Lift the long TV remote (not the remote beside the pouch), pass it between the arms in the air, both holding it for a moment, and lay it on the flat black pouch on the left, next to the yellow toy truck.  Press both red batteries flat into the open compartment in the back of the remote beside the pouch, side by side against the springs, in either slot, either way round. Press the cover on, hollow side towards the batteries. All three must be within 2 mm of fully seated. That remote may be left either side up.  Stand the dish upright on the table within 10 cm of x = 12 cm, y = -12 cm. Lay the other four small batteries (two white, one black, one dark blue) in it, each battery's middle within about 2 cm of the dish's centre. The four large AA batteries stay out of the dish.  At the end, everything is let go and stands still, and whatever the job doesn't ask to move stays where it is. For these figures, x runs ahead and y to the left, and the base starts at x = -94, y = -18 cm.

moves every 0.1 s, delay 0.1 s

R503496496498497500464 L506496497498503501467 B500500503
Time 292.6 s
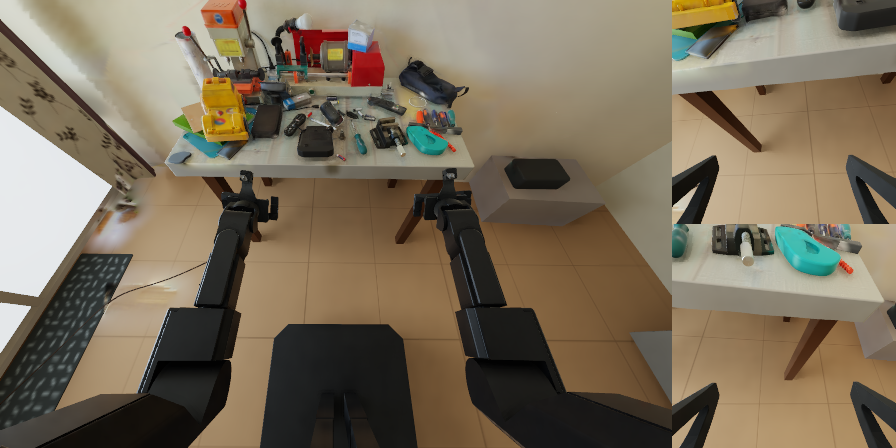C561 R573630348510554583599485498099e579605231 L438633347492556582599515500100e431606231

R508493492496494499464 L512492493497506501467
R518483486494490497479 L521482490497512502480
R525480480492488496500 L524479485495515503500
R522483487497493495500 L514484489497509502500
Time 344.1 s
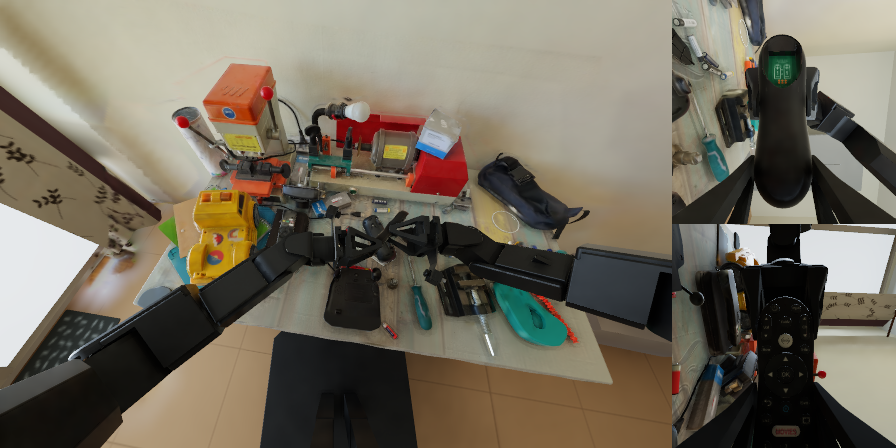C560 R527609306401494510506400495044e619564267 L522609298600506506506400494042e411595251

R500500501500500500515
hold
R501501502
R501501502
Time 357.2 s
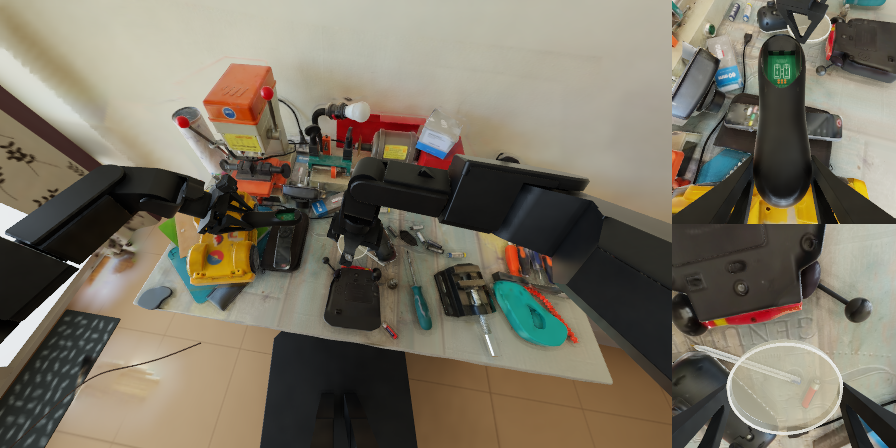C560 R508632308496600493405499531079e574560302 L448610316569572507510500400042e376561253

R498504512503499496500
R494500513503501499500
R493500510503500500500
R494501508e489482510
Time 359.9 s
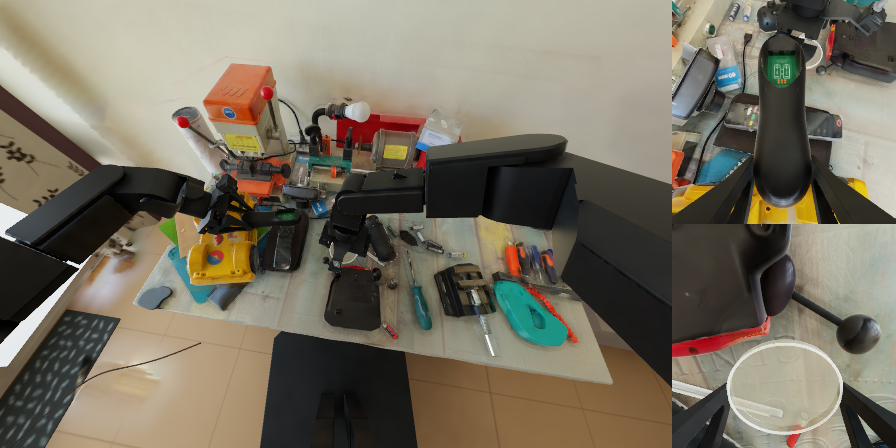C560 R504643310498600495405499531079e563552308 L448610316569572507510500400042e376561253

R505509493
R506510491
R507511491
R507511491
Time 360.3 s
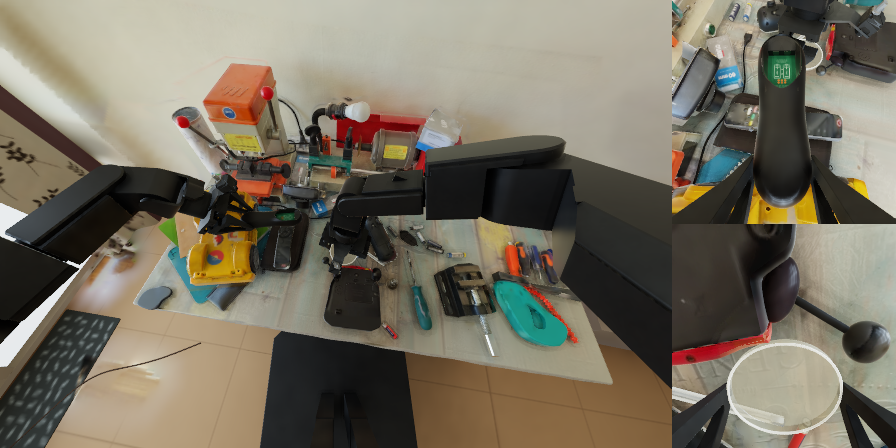C560 R504645309498600495405499531079e563553308 L448610316569572507510500400042e376561253

R507511493
R506509493
R506507494
R505506494
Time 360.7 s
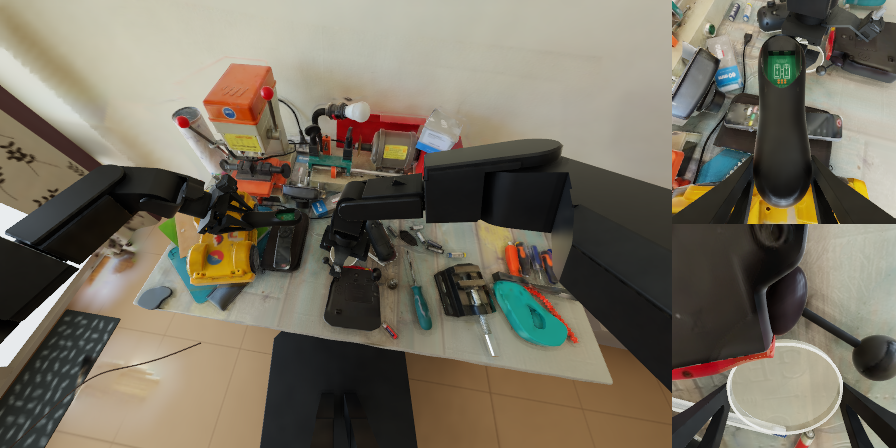C560 R504646308497600495405499530079e563554307 L448610316569572507510500400042e376561253

R505506495
R505506495
R505505495
R505504496
R504502498
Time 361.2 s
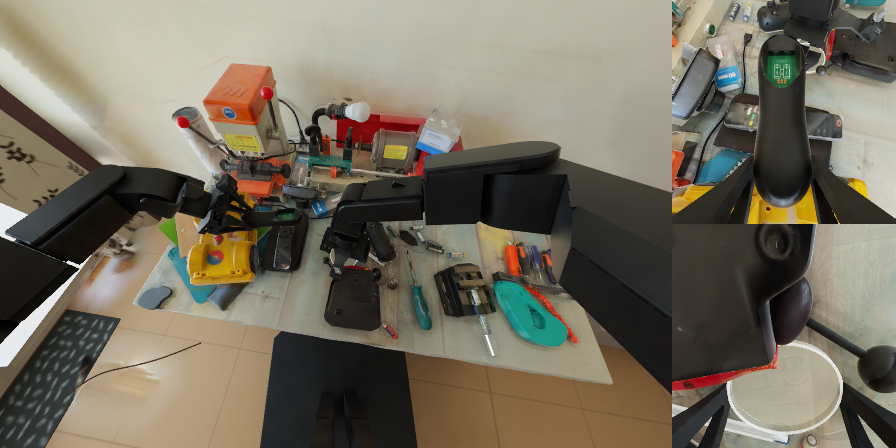C560 R504647307497600495405499530079e563555307 L448610316569572507510500400042e376561253

R504501500
R502501499
hold
hold
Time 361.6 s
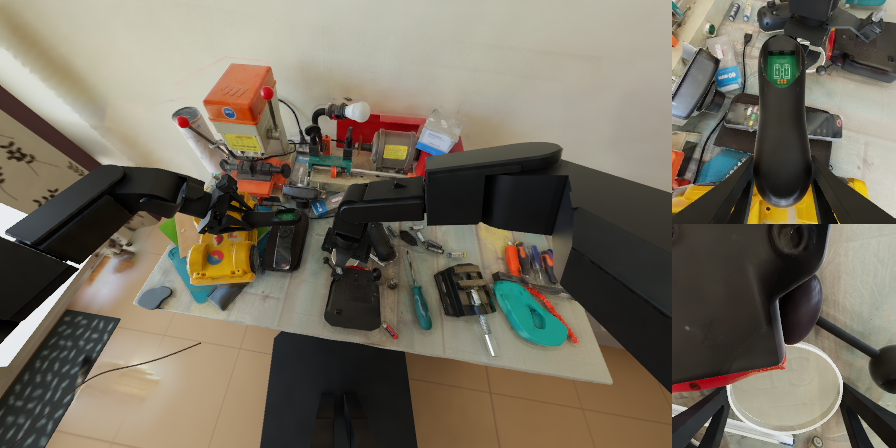C560 R505648307498600494405500531079e564555307 L448610316569572507510500400042e376561253

hold
hold
R500500500500500500514
R500500500500500500509
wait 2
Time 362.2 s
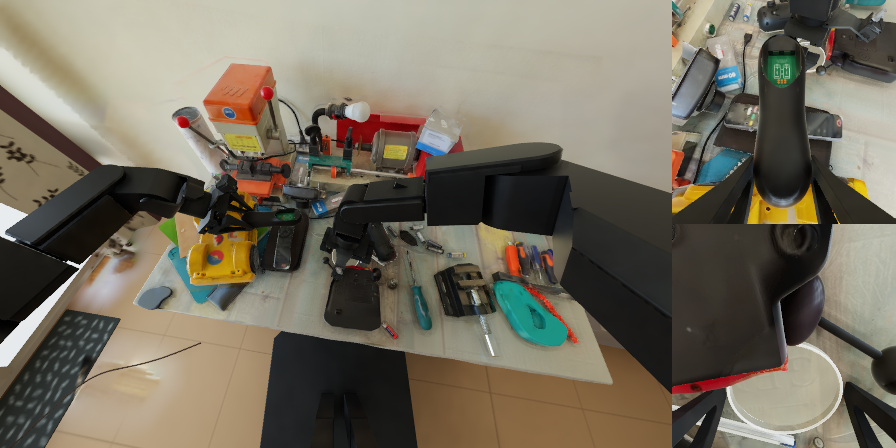C560 R505648307498600494405500531089e564555307 L448610316569572507510500400042e376561253

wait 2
R500497502
R500494503
R500491504
R499488504
R497478504
R495469505
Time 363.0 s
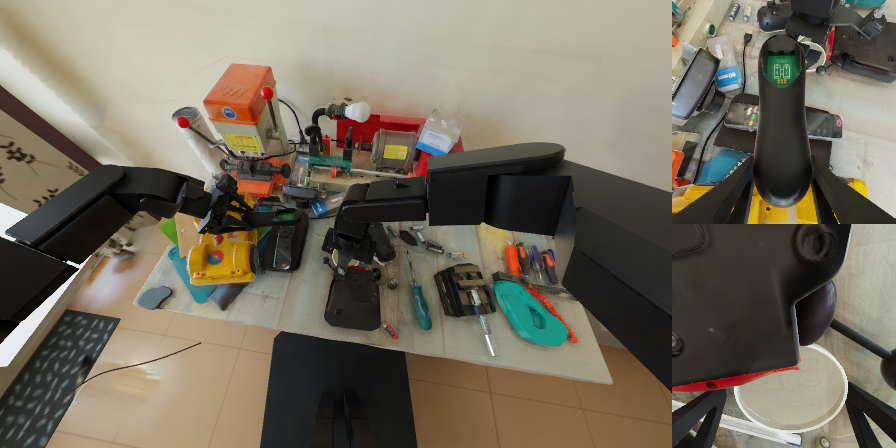C560 R507646306499600493405502531088e565554307 L448610316569572507510500400042e376561253

R500459507502502502495
R506455507501504501495
R517469513502510502492e527478502
R525484519503516502492e529481499
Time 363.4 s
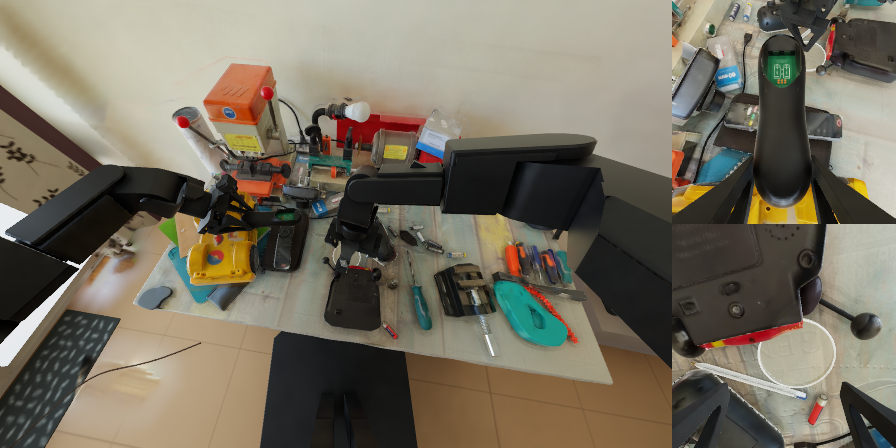C560 R509634307498600493407501537082e572550307 L448610316569572507510500400042e376561253

R524494515502510498492
R523498512501510499492
R523497515501514500492
R520497512500511500492
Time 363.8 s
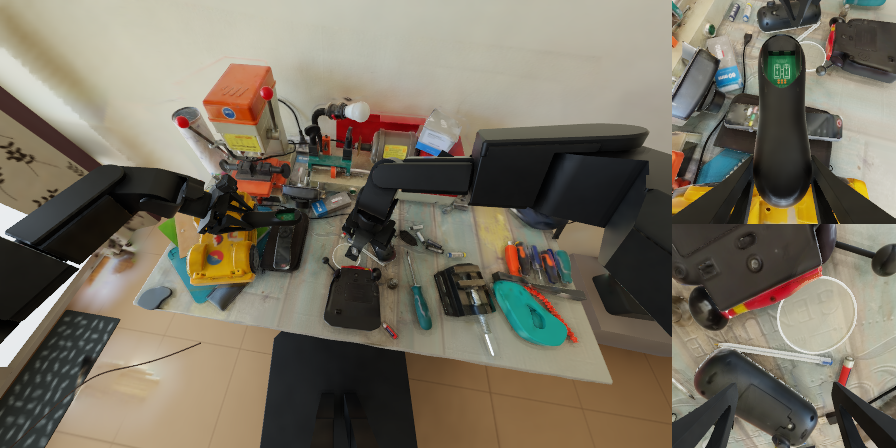C560 R518631311498600495415501552069e581546306 L448610316569572507510500400042e376561253

R527498516501513499492
R525497517501516500492
R520497514501512500492
R526499515501513499492
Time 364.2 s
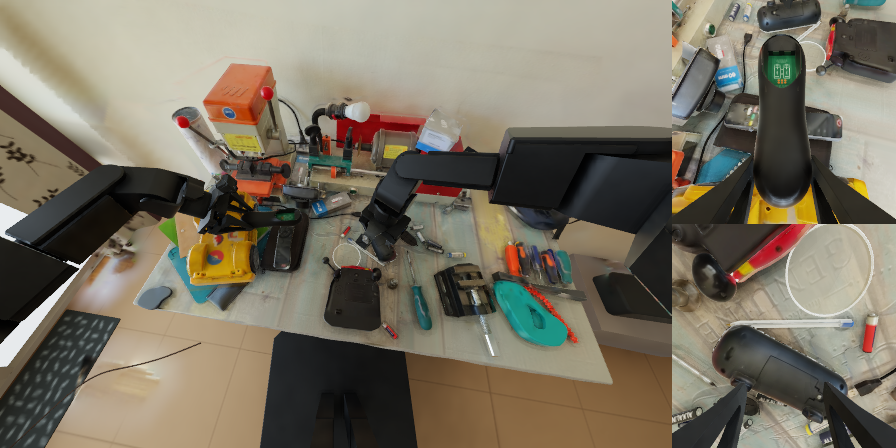C560 R529631316498600496425502567056e590545303 L448610316569572507510500400042e376561253

R525498515501515500492
R521498513501512500492
R525500513500513500492
R525499513500516501492
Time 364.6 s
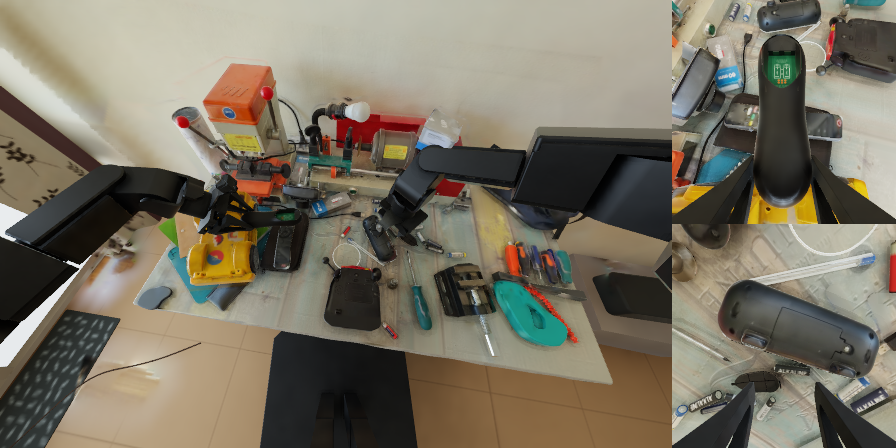C560 R538631320499600497438501578043e597543300 L449610316569572507510500400042e376561253

R522499512501512499492
R527500513500513499492
R525499514500516500494
R522499513501512500500
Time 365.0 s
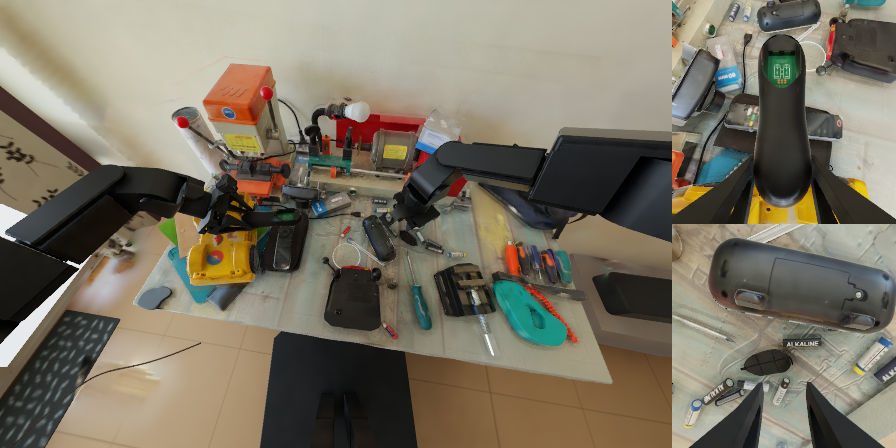C560 R547631324499600498453502588031e603542296 L448610316569572507510500400042e376561253

R527500513501513499500
R526500514501516500500
R521500512500512500500
R521507510500510499500
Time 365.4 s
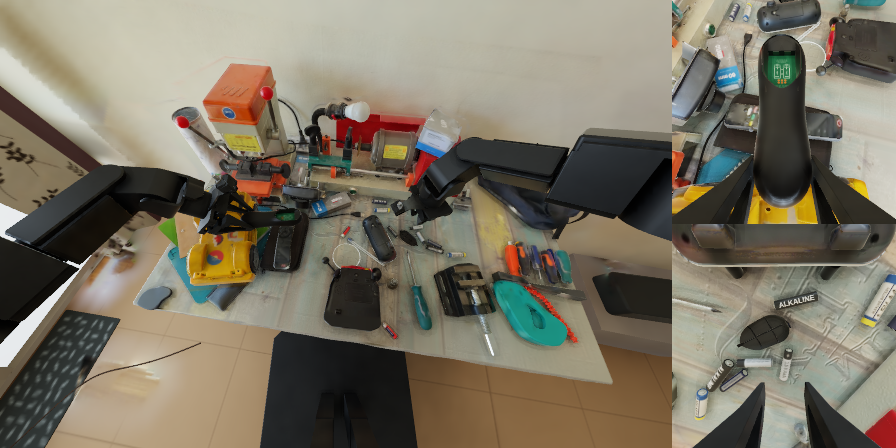C560 R558631329499600499470501595029e607541293 L449610316569572507510500400042e376561253

R514511510500510501500
R514513508500509500500
R511508506501506499500
R503507504e500508497
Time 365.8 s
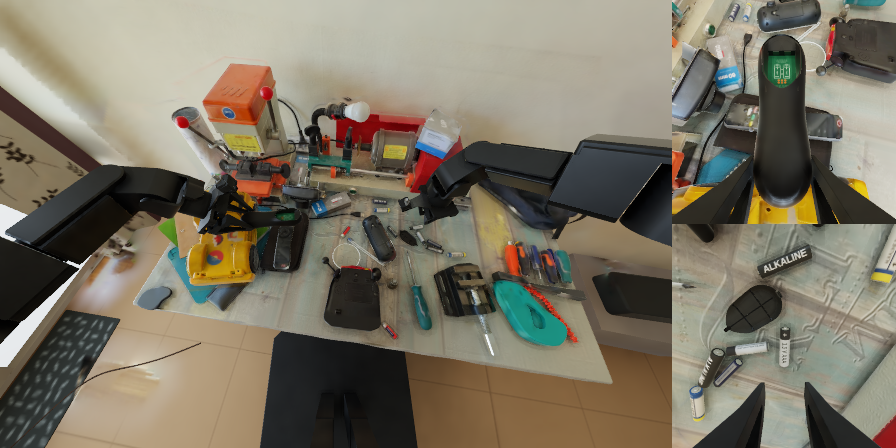C560 R564635331500600499481501598029e608543292 L449610316569572507510500400042e376561253

R499509503
R498511502
R497509502
R496507503
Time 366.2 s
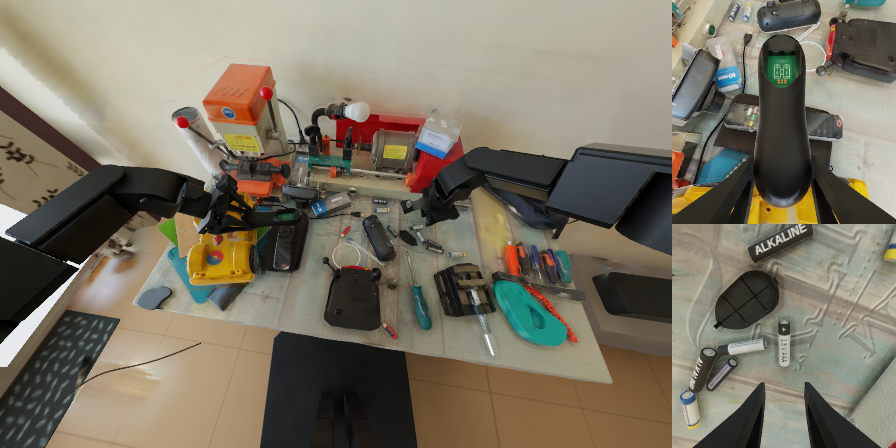C560 R566639331501600499484501599029e609545291 L449610316569572507510500400042e376561253

R493508502
R491508502
R491508502
R492505502
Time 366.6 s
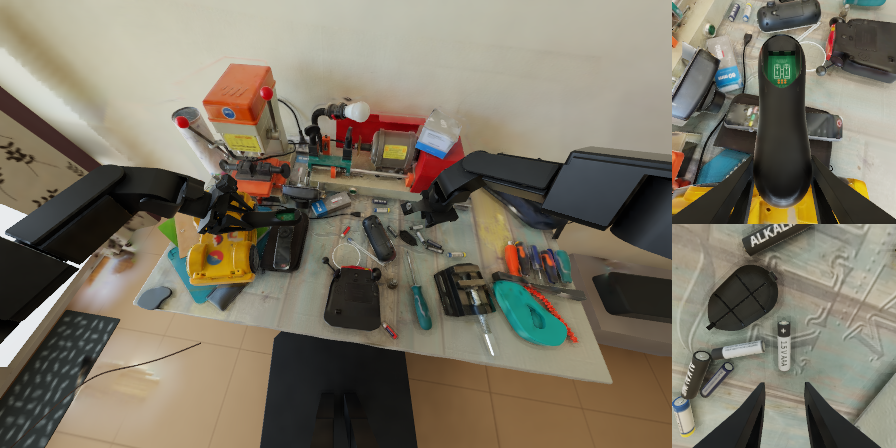C560 R567641332500600500484501599029e608546291 L449610316569572507510500400042e376561253

R493502502
R492501502
R492501502
R492501502
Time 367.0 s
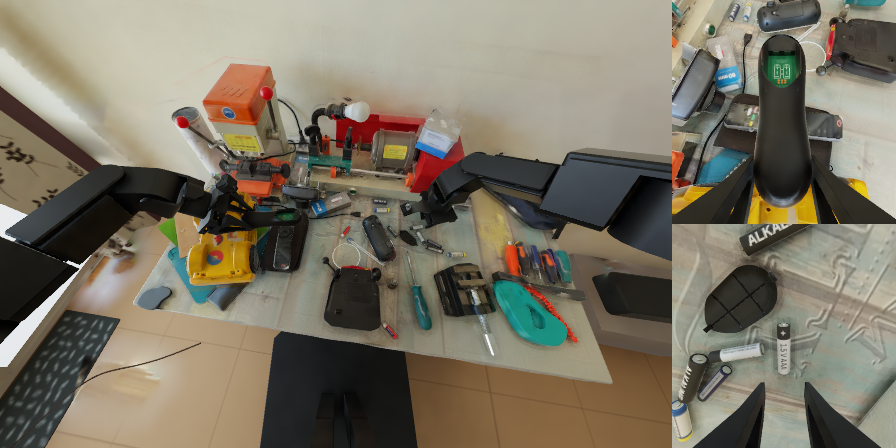C560 R567642332501600499484501599029e608547291 L449610316569572507510500400042e376561253

R493500501
R497500501
hold
hold
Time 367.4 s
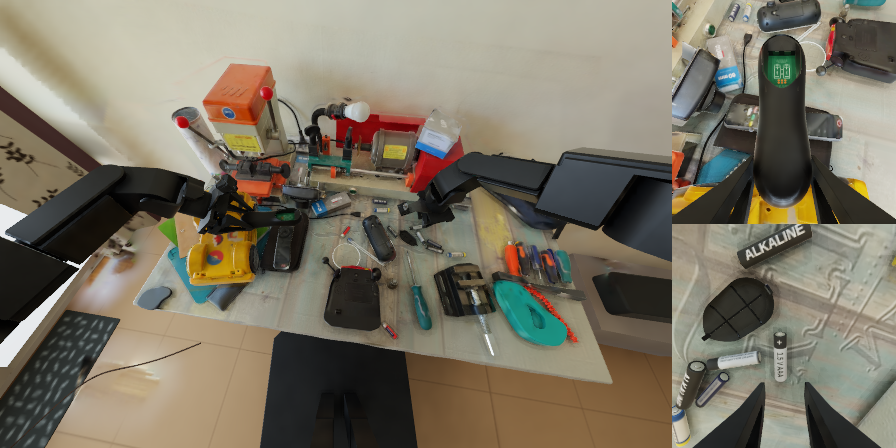C560 R565642332500600500484500599029e607547292 L449610316569572507510500400042e376561253

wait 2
R500504498
R500508497
R501509495499499500500
R501508496
R501507500
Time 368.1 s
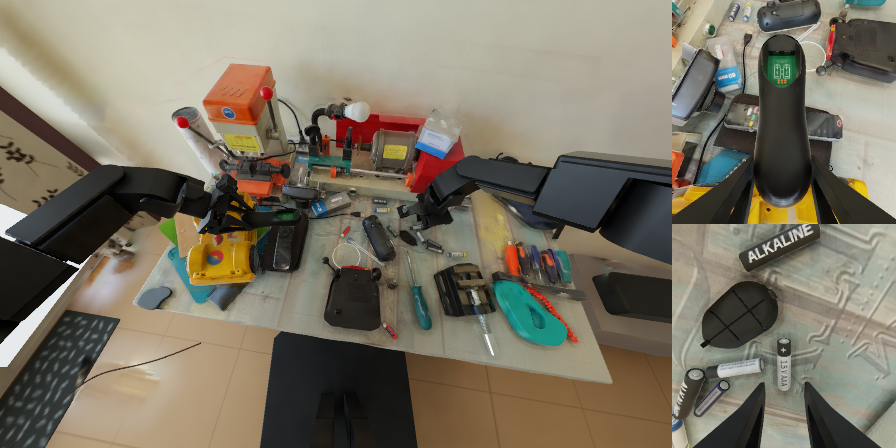C560 R565645331499600499483501599029e606548291 L449610316569572507510500400042e376561253

R501506500
R501507499
R501508500
R501506500
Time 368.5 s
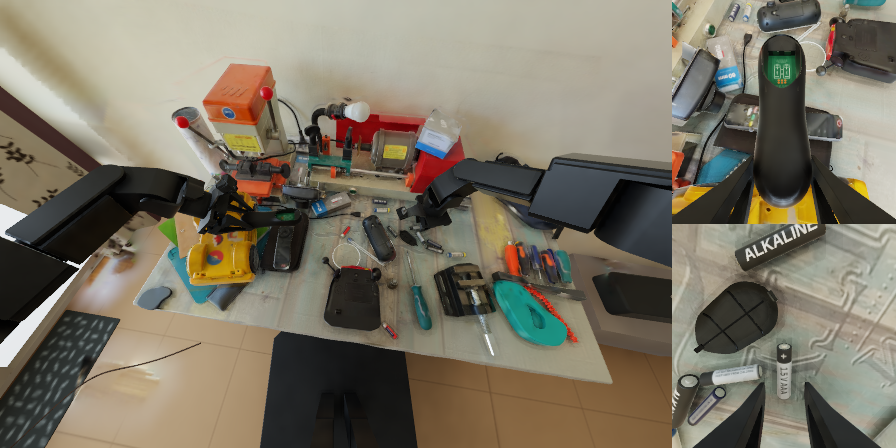C560 R565647331499600499483501599029e605549292 L449610316569572507510500400042e376561253

R501504500
R501501500
hold
hold
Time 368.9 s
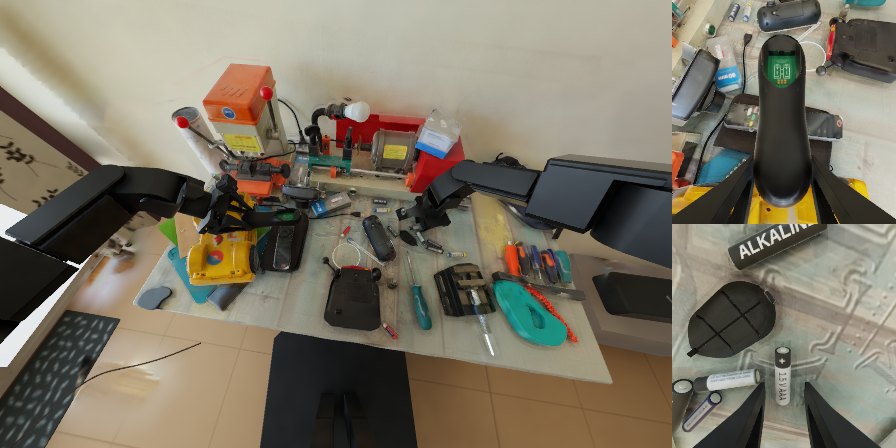C560 R565648332499600499483501599029e604550292 L449610316569572507510500400042e376561253

hold
R500501499500500500495
R500501499500500500495
R500501499500500500490
R500500499500500500490
R500500499500500500490
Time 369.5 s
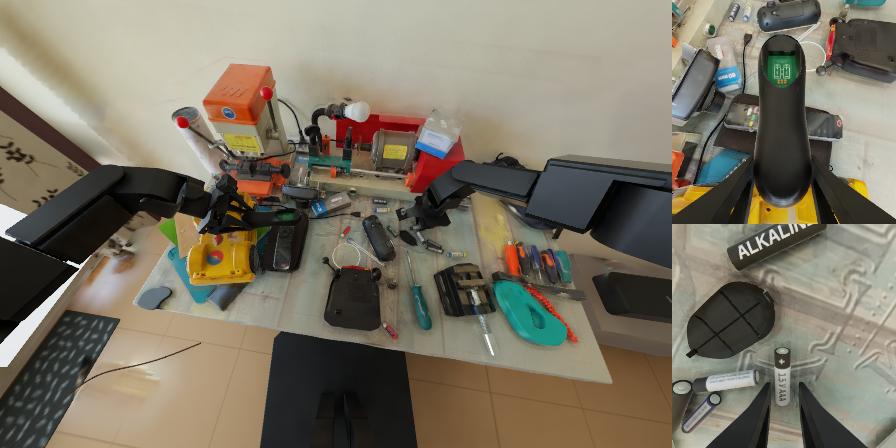C560 R565648332499600499483501599018e604550292 L449610316569572507510500400042e376561253

R500500499500500500492
R501500499500500500494
R501500499500500500495
R501501499500500500495
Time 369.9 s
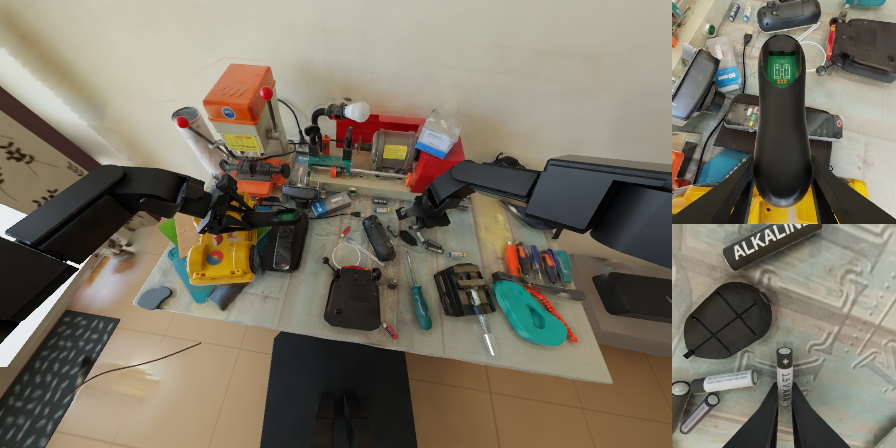C560 R565648332499600500484500599009e604550292 L449610316569572507510500400042e376561253

R500500499500500500495
R501486499500500500505
R500472499
R496457502501501501500
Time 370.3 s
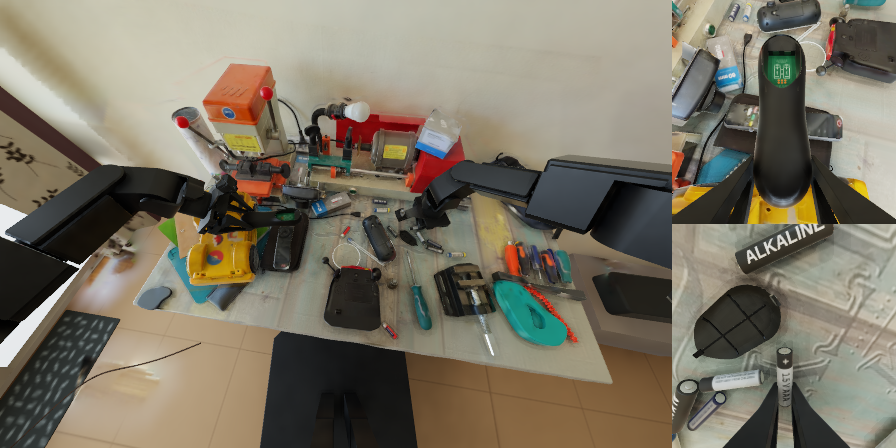C560 R564647330500600498483502598009e605549292 L449610316569572507510500400042e376561253

R496446508503503501500
R486459507503509501500
R479478500502515500500
R475493491501516499500
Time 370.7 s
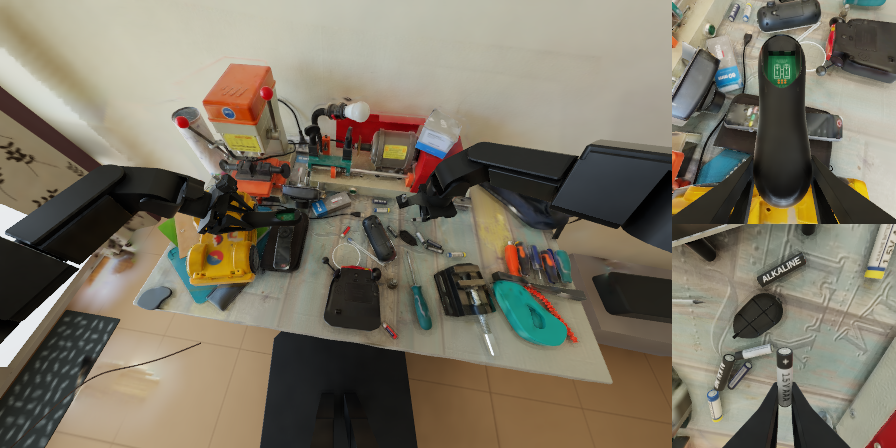C560 R561632330501600498494502600009e610544290 L449610316569572507510500400042e376561253

R471498486499516500500
R469498485499516501500
R467496489500516501500e493517498
R463495487499515502500
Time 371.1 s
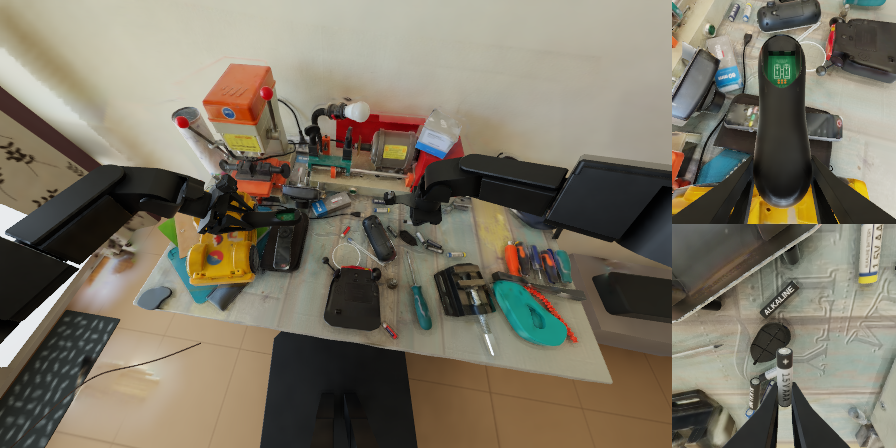C560 R554632325505600497523502597009e609549288 L449610316569572507510500400042e376561253

R463496487499515502500
R465496488500515501500
R465496488500515501500
R465496487499515501500e482506511
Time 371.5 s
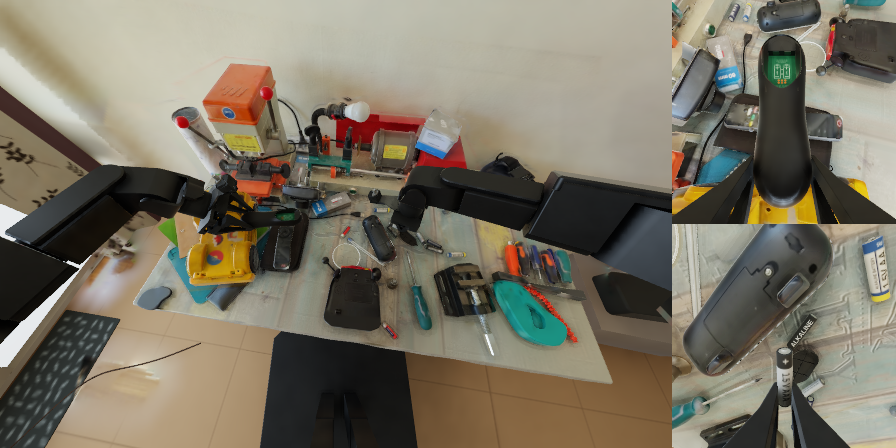C560 R543632321505600495547502588009e605556288 L449610316569572507510500400042e376561253

R465496488499516501500e480503514
R468495490500514499500
R466492492501515501500
R466494489500515501500
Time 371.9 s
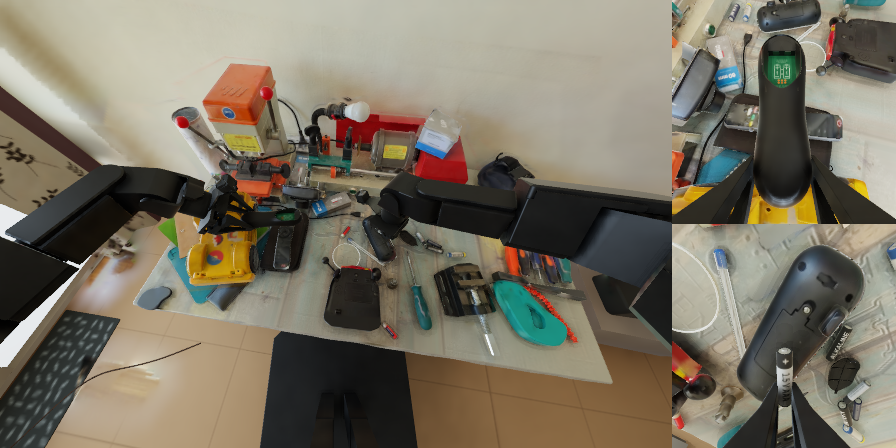C560 R532632316505600492569502572009e598560291 L449610316569572507510500400042e376561253

R467498486499515500500e472503514
R466497489500516500500e470499518
R469493492501514498500
R467492494501515500500
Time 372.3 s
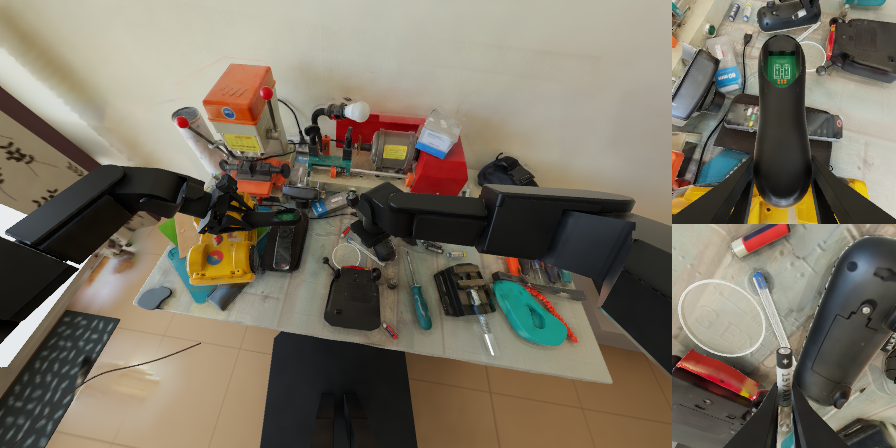C560 R521633309505599488586502551009e588564294 L449610316569572507510500400042e376561253

R468495491500516500500
R470500489500516500500e468503510
R472502490500516500500e469501510
R482508497501508499500
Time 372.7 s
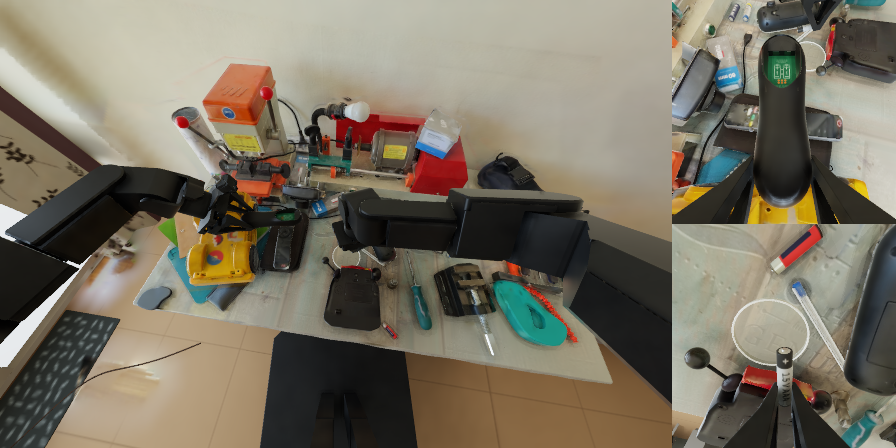C560 R509633304502599487596501527009e577568297 L449610316569572507510500400042e376561253

R487515504501503500500
R497515503499504499500
R499515502e494501501
R498512505e495498503
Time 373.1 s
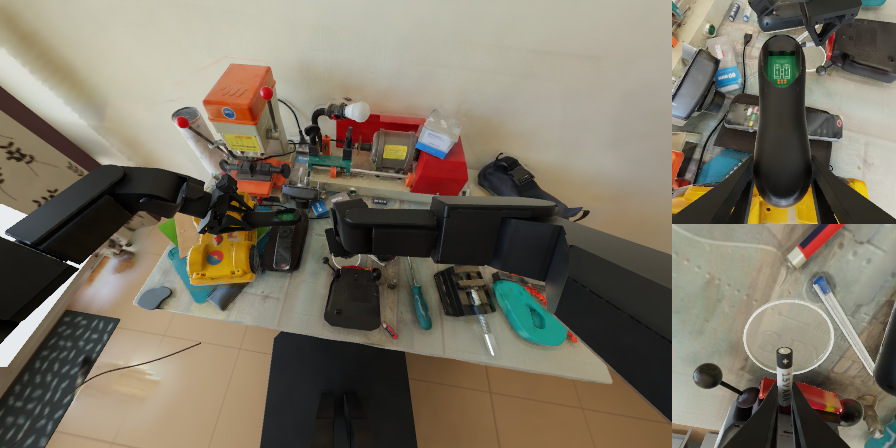C560 R505638303502599486598501521009e571571296 L448610316569572507510500400042e376561253

R500511507
R499509507
R499505505
R498505502
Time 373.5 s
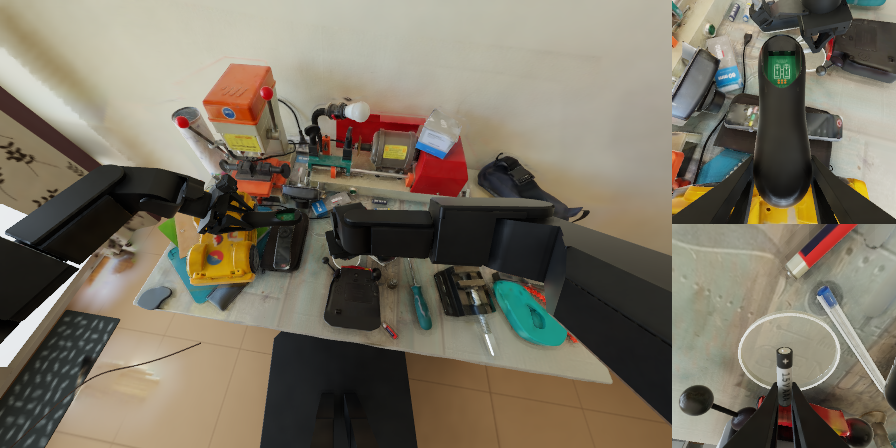C560 R506642303502599487598501521009e571572296 L448610316569572507510500400042e376561253

R497506503
R498506503
R498506502
R498506503
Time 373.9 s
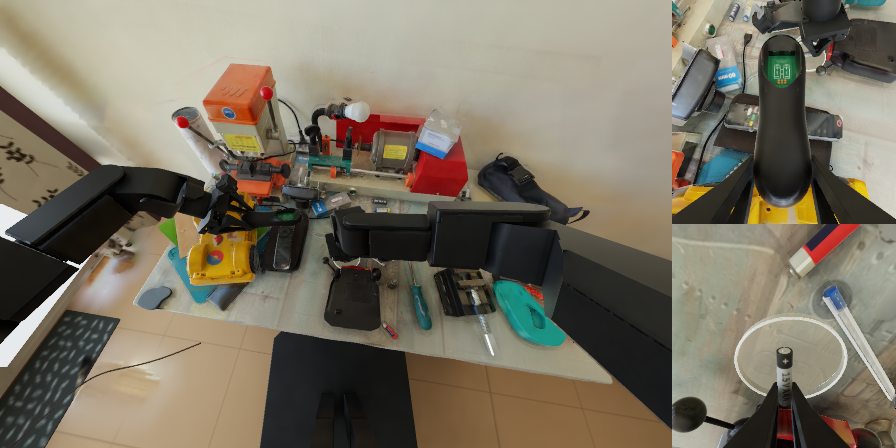C560 R506645303502599486598501521009e570573295 L448610316569572507510500400042e376561253

R498505503
R498502503
R498500504
R498500504
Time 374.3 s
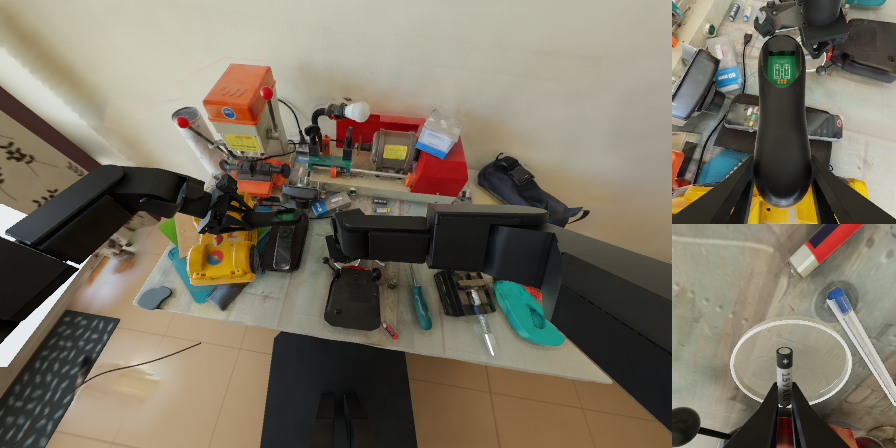C560 R506646303502599486598501521009e570574294 L448610316569572507510500400042e376561253

R498500504e496496504
R499500503
R501499503
R501500503
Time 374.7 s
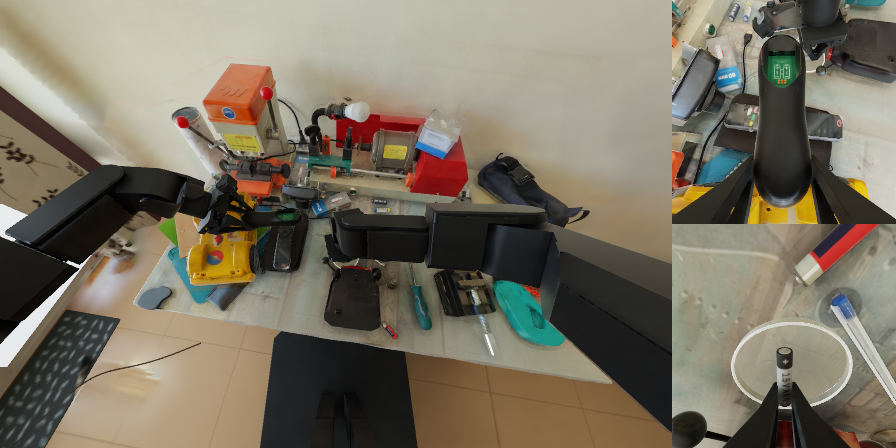C560 R505646303501599487598501520009e569574295 L448610316569572507510500400042e376561253

R501500502
R501500502
R501500502
hold
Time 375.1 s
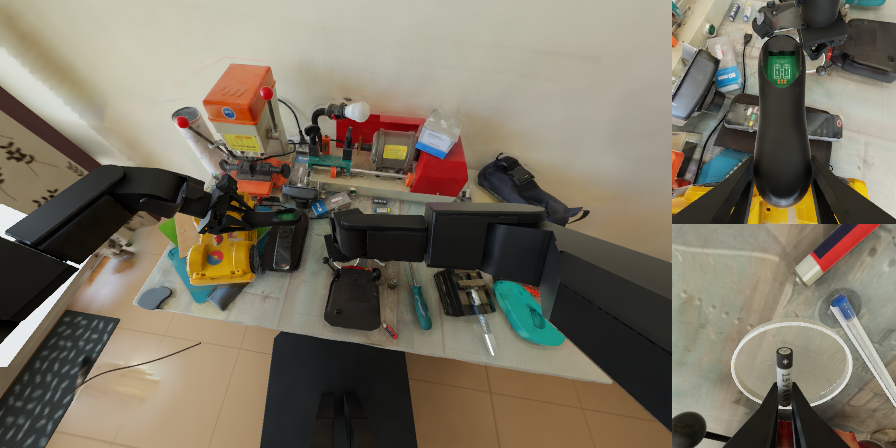C560 R505646303502599487598501521009e569573295 L448610316569572507510500400042e376561253

hold
hold
hold
R500500500500500500514
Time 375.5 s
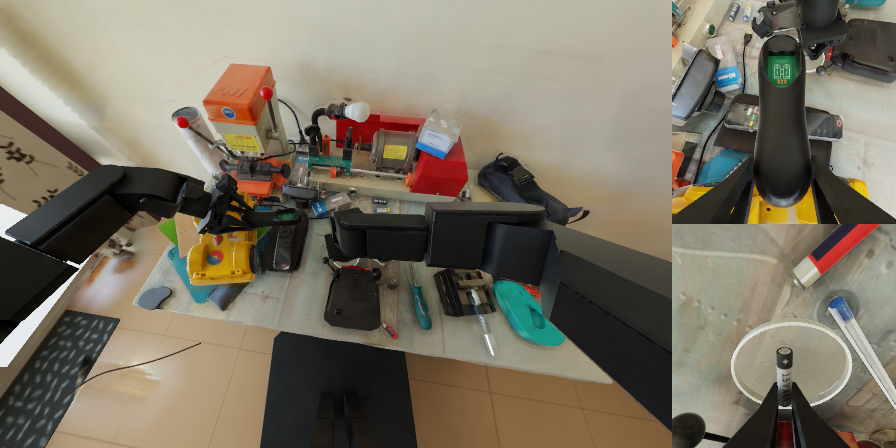C560 R505646304502599487598501521009e569573295 L448610316569572507510500400042e376561253

R500500500500500500505
hold
hold
hold
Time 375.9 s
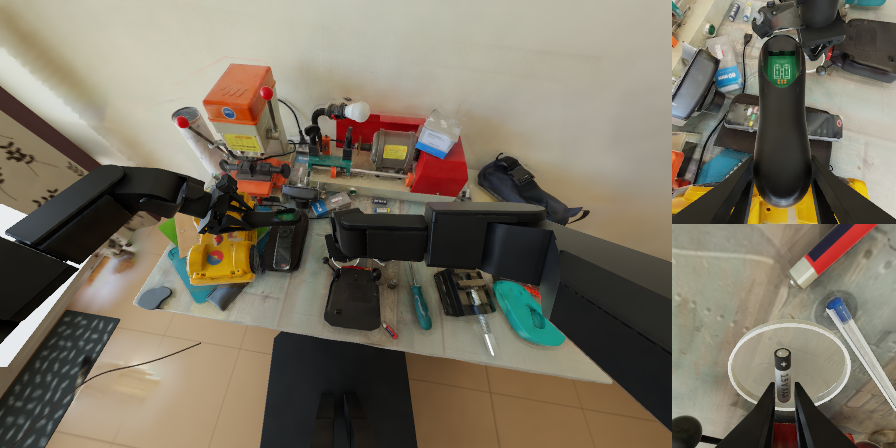C560 R505647304503599487598500520014e569573295 L448610316569572507510500400042e376561253

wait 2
R499496502
R500493503
R500490504
R500489502
R500482500
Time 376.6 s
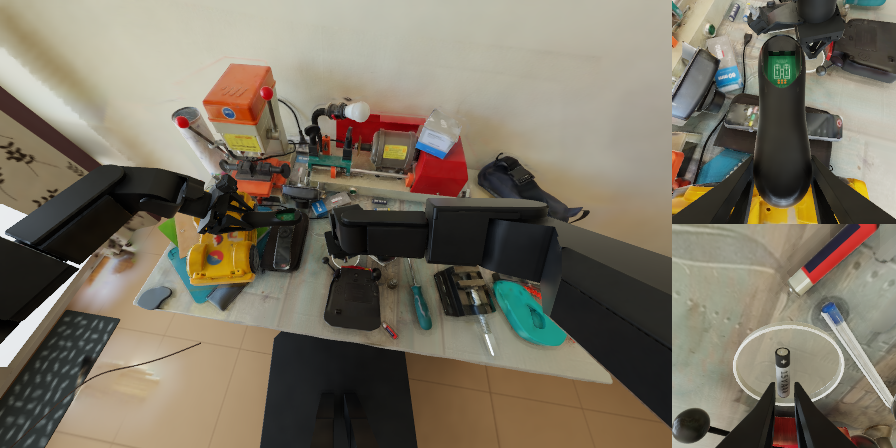C560 R505644305502599488598500520014e569571296 L448610316569572507510500400042e376561253

R500475498
R512469502502497501506
R526467505503496501506
R541481510504498500500
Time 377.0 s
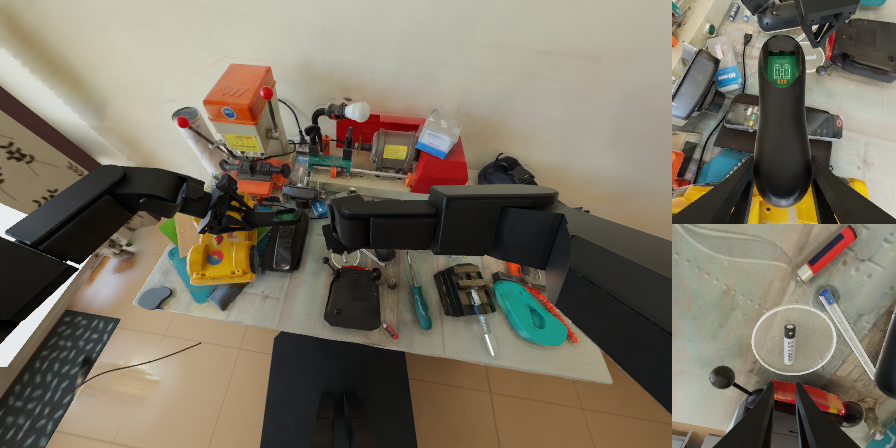C560 R505634305501599489597501523017e572566299 L448610315569572507510500400042e376561252

R542494512504498501500
R540501510503498501500
R526501505
R526501505502500500500
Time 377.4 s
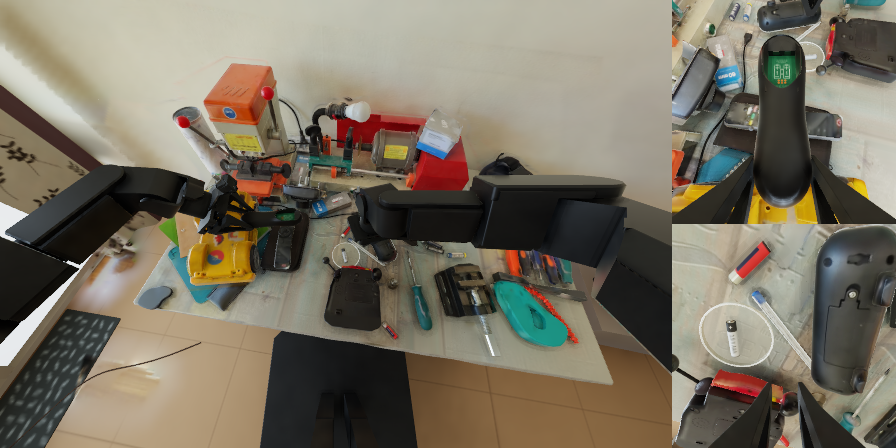C560 R520631310501600493597501526019e586560298 L449610316569572507510500400042e376561253

R529500508503498501500e528489491
R539500511503499501500e535487488
R533500509
R530499509502500499500
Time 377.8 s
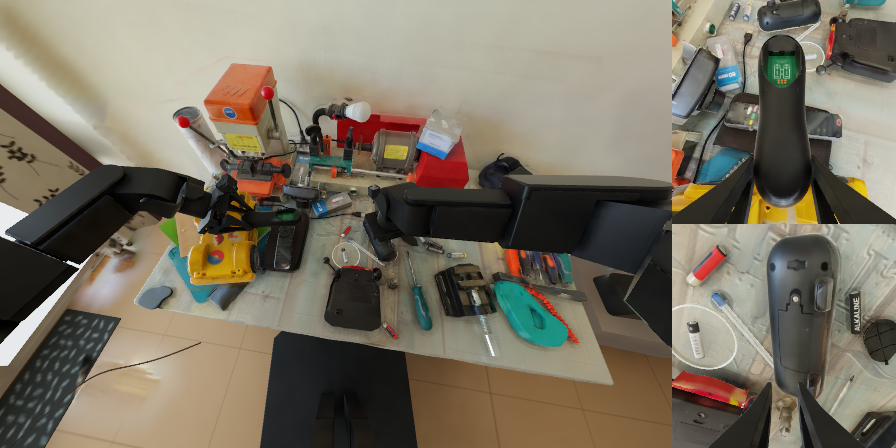C560 R531631313500600497596501528019e596557294 L449610316569572507510500400042e376561253

R529499510503498501500
R540498514504499500500
R535499510503501499500
R530499510503501500500
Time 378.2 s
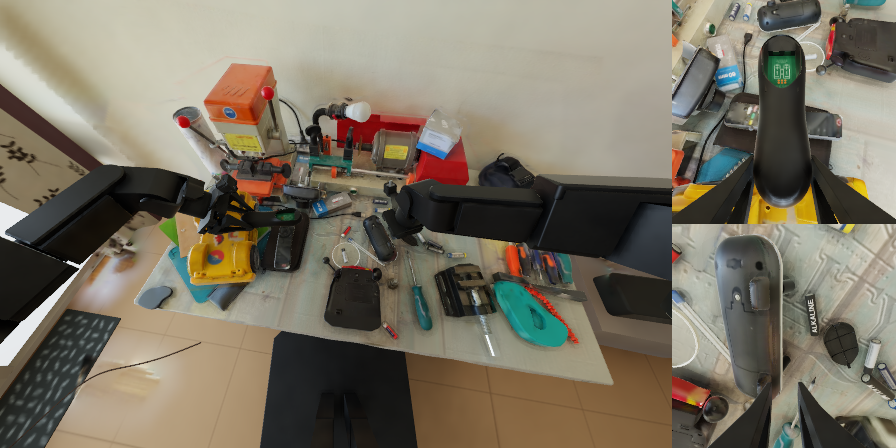C560 R541631316499600500595501532019e605553290 L449610316569572507510500400042e376561253

R531499512503499501500
R541500514504500500500
R538501512503503498500
R532506510502502498500
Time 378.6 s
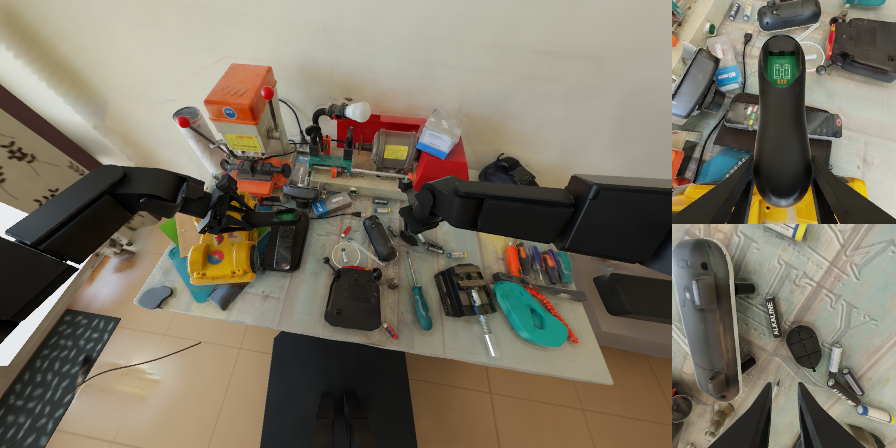C560 R551631319496600504594502535019e612550285 L449610316569572507510500400042e376561253

R526510511502499500500e512502487
R529512510502501499500e512503486
R532514505501503498500
R523517498
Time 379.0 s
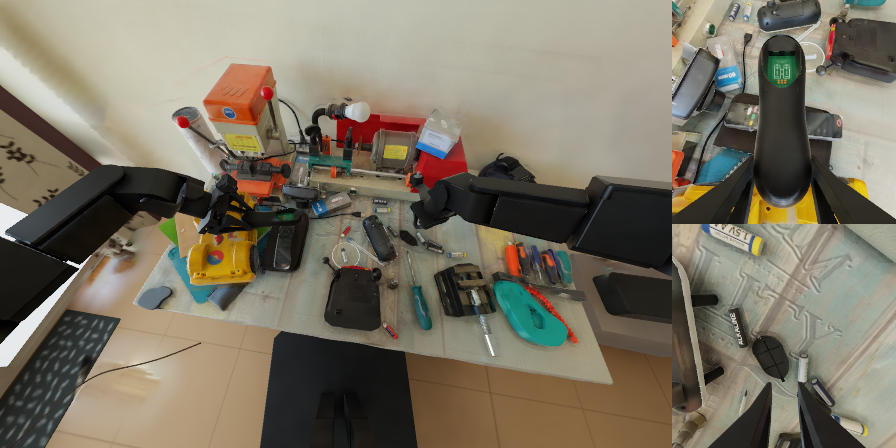C560 R558633325494600508593502537019e616549282 L449610316569572507510500400042e376561253

R513517497
R507517496
R506515495
R505514495
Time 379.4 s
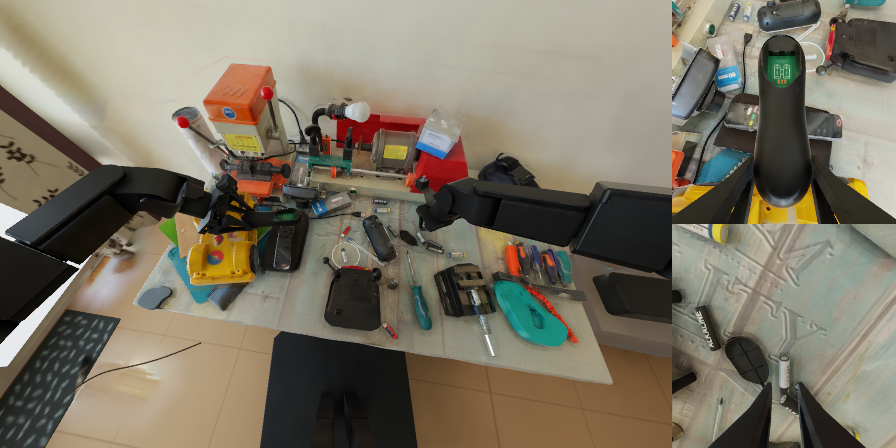C560 R563637325496600508594501535019e617550280 L449610316569572507510500400042e376561253

R502514495
R501514495
R500514495
R501511495
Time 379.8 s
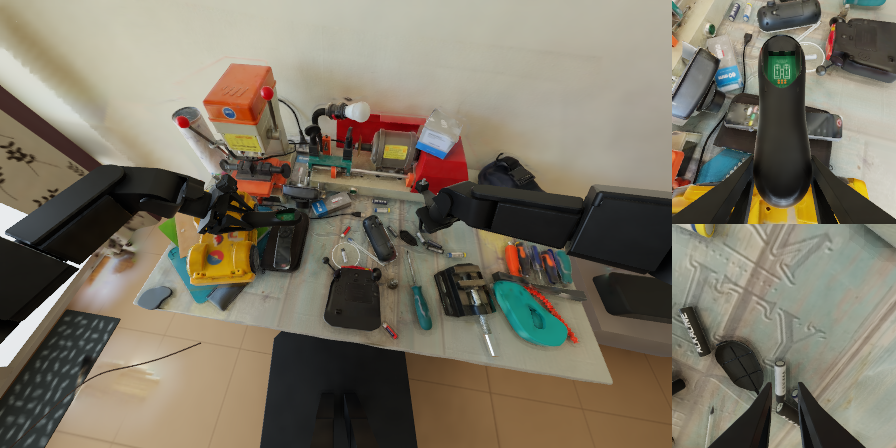C560 R563640325496600508594501535019e616551280 L449610316569572507510500400042e376561253

R501508495
R501506495
R501506496
R501506496
R501506496
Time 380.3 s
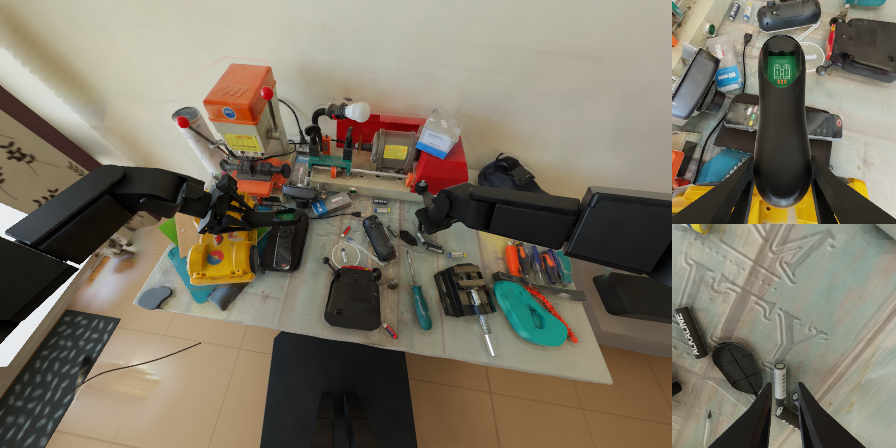C560 R564641325496600508594501535019e616552280 L449610316569572507510500400042e376561253

R500504496
R499502498
hold
hold
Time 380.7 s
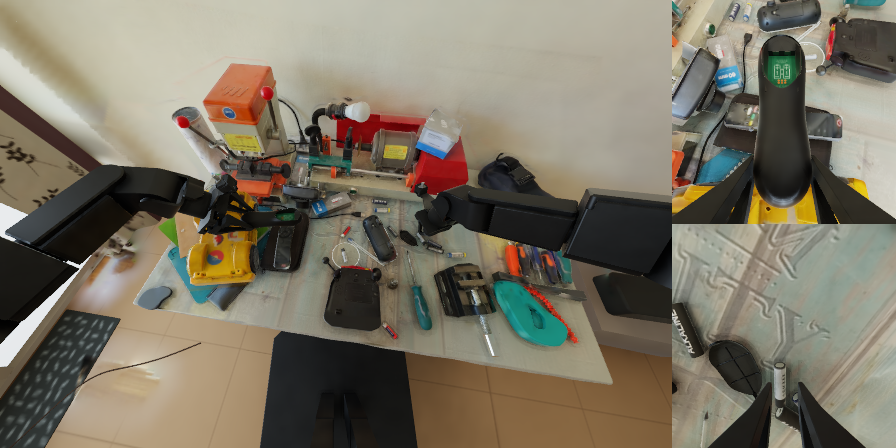C560 R564642324497600507594501535019e615552280 L449610316569572507510500400042e376561253

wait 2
R497504503
R494506505
R494505505
R497505503
R500507503
